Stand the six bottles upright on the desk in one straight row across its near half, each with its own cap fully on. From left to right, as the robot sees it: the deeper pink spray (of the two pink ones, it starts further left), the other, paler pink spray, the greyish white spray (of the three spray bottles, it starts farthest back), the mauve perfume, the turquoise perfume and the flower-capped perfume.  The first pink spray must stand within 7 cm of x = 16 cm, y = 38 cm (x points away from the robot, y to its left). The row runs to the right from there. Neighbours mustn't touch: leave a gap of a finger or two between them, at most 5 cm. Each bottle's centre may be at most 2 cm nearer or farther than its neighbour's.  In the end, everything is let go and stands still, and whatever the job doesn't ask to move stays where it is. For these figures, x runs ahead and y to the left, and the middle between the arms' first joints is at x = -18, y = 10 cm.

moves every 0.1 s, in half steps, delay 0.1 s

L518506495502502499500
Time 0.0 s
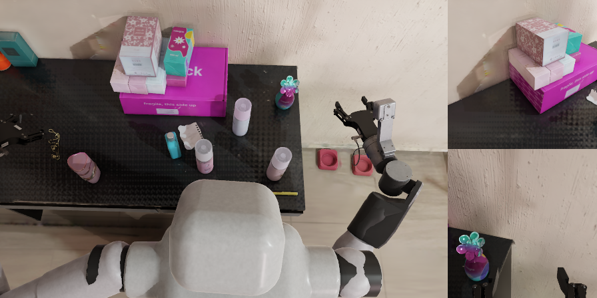C569 R593723373480529594598498522070e577747250 L378718349543555571586500448071e390703232

L538510492
L565520486505504496500
L585528481507506495500e529512448
L603536473508508493500e539512438
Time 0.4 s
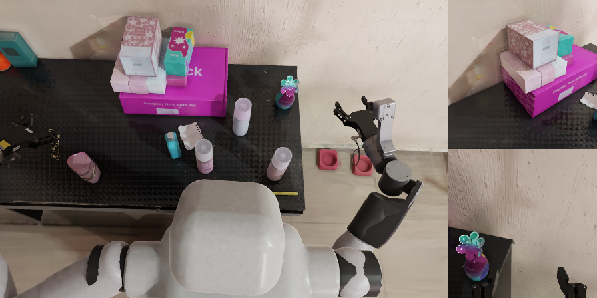C569 R593723373480529594598498522070e577747250 L388720348545552573585501447071e393706228

L615544465506508493500
L619542465508508493500
L622538466508508493500
L619538463508508493500
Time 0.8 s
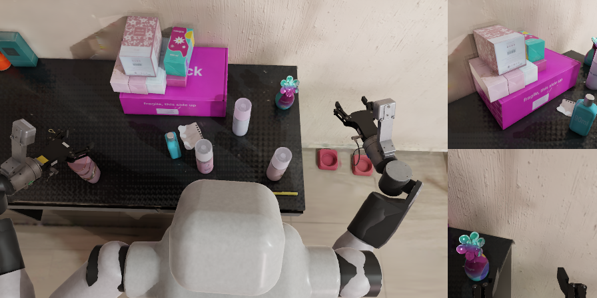C569 R593723373480529594598498522070e577747250 L413729341552545573582500442071e405711216

L618538461510508492500
L619538463507508491500
L621538464507508491500e556500455
L622536471507508491500
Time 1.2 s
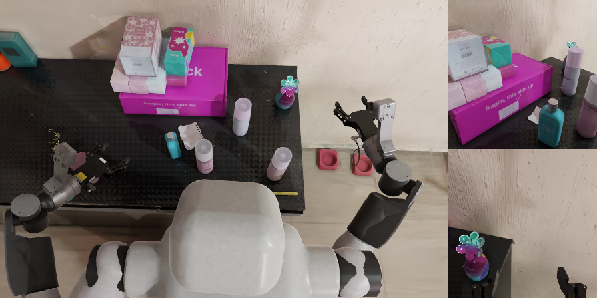C569 R593723373480529594598498522070e577747250 L436736334557537573578501438071e417715207

L624536472506508489500
L624534478508510488500
L625534480506510489500
L614528484507508491500
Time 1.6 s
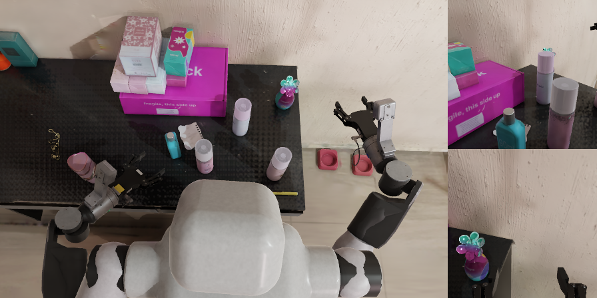C569 R593723373480529594598498522070e577747250 L461744330563530571575501433071e425716202

L605522488507506491500
L579516494503504492500
L558510495503504492500
L529506498
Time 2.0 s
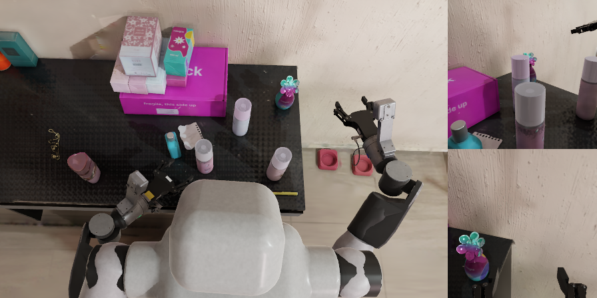C569 R593723373480529594598498522070e577747250 L477748328567524570572500431071e429717201

L509504501
hold
hold
hold
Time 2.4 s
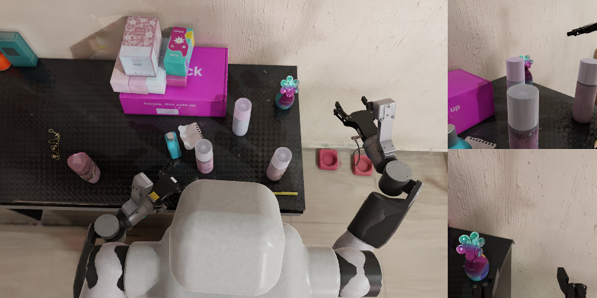C569 R593723373480529594598498522070e577747250 L478748328568523570572500430071e430719202

hold
L512510515
L525520527
L544530543
L555538554
L548530548
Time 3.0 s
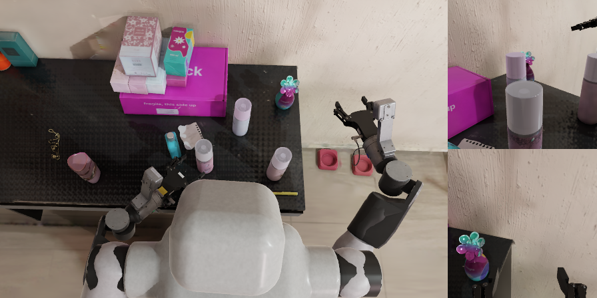C569 R593723373480529594598498522070e577747250 L484754334567524570572500431071e431725207

L536520538
L523512526
L515508516
L507504508
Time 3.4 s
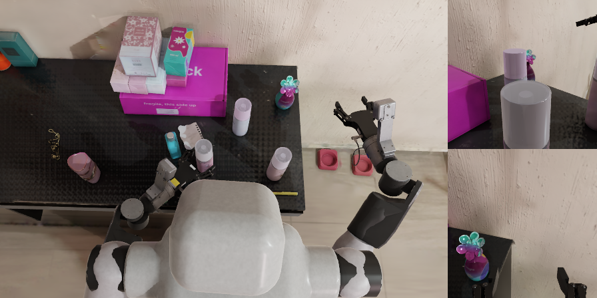C569 R593723373480529594598498522070e577747250 L491758341568523570572500431071e433732214

hold
hold
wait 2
L500500500498500501493
L500500500498500501493
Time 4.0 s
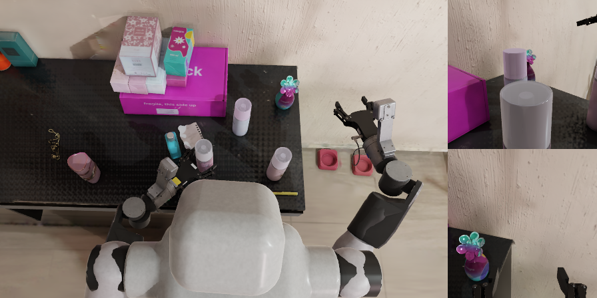C569 R593723373480529594598498522070e577747250 L491759342568524570572499431070e434733215

L500496500502500499486
L500498500502500499486
L499502498500500500486
L499502498498500501486
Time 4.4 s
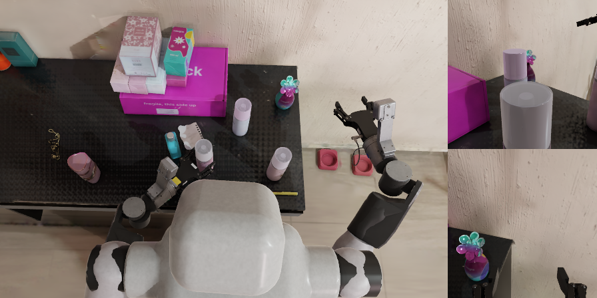C569 R593723373480529594598498522070e577747250 L491758342568523570572500431053e434733215

L500502500498500501486
L500502500500500500486
L500500500500500500493
L499500498500500500493
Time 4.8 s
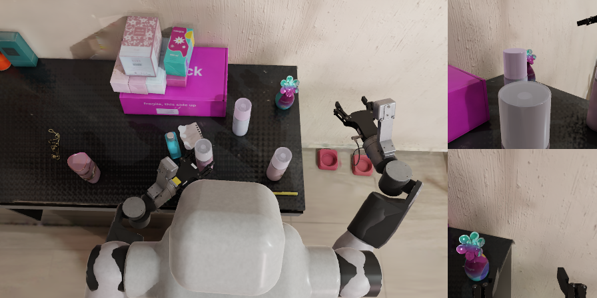C569 R593723373480529594598498522070e577747250 L491758342568524570572500431049e433733215

L497482497500500500493
L492464495
L466452479502496499490
L443454462503492501490
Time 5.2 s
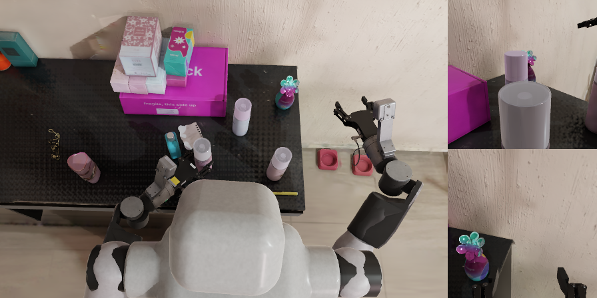C569 R593723373480529594598498522070e577747250 L488753340567524571573499432049e433729211

L413476452501488502490
L395490450501488502490
L380502473499486503490
L376502496501486502490
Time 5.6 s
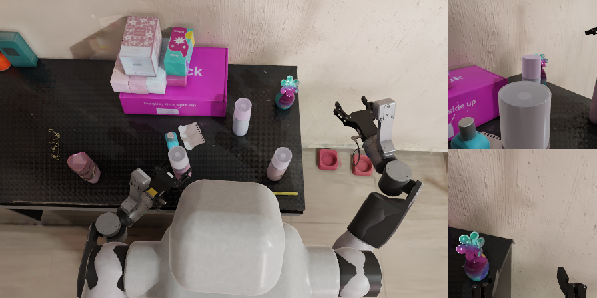C569 R593723373480529594598498522070e577747250 L472750332561524575578499437048e432720202

L373502510501486502490
L373502514501488502490
L387510513501488504490
L401518510501488504490
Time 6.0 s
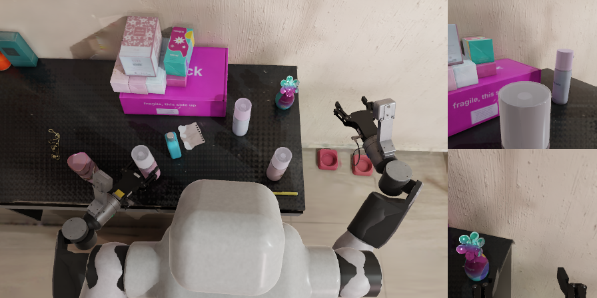C569 R593723373480529594598498522070e577747250 L447752333554524581583498445048e429718202

L440524506503494501490
L470528505
L491522504
L499516503
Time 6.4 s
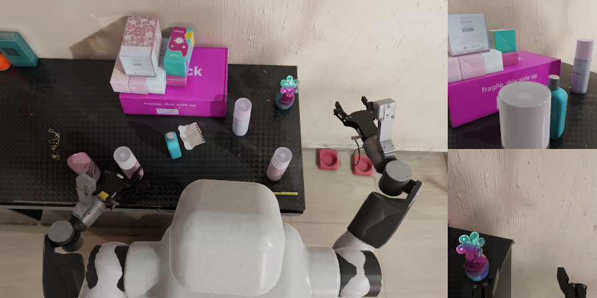C569 R593723373480529594598498522070e577747250 L435758334550524583586499449048e427720204

L503504503
hold
hold
hold
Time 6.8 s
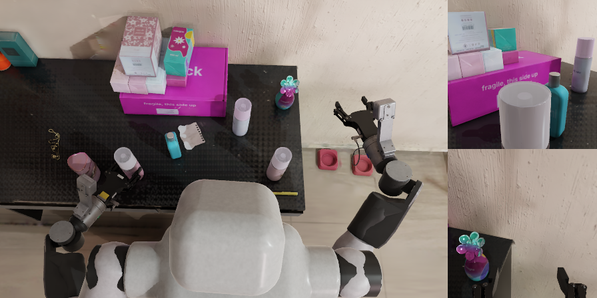C569 R593723373480529594598498522070e577747250 L436758334550524583586500448048e427720204

L500500500500500500523
L500500500500500500523
L500500500500500500517
hold
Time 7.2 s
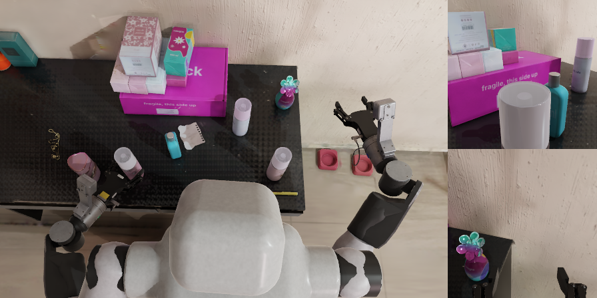C569 R593723373480529594598498522070e577747250 L436758334550524583586500448069e427720204

hold
hold
L490490485
L480482469
L463472443
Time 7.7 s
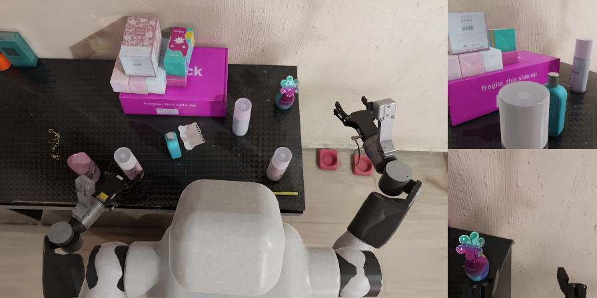C569 R593723373480529594598498522070e577747250 L434757331551523583585500448070e428717202

L452466424498498501500
L429474414493496505500
L413480411491496505500
L390484435491496505500
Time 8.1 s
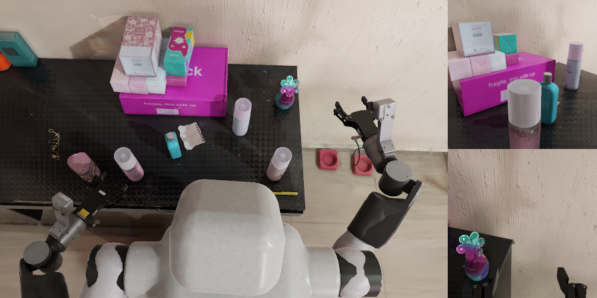C569 R593723373480529594598498522070e577747250 L422750316550526583586499448070e427709196

L375486460492496507500
L383484495492500507500
L393484517491500505500e413468535
L420484526496502506500e423466534
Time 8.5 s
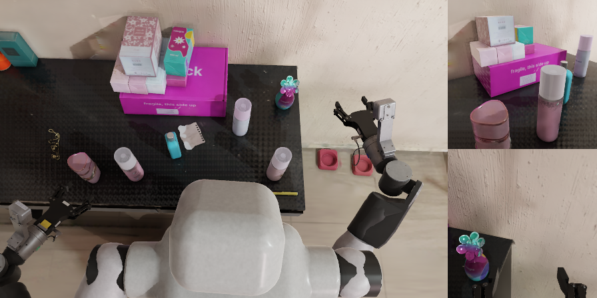C569 R593723373480529594598498522070e577747250 L401748312548531582586498450070e421704197

L444494521496502506500
L472496511
L491496504e487490505
Le494492500
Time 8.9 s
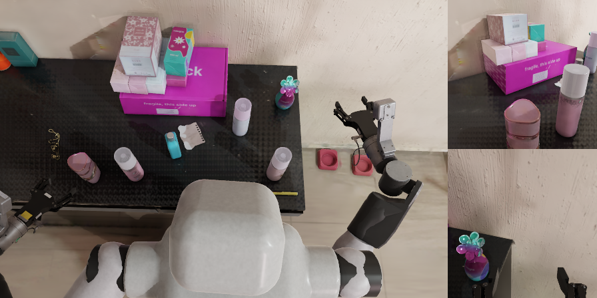C569 R593723373480529594598498522070e577747250 L392746315548533581586500449070e411700202

hold
hold
hold
L510510515
L518520532
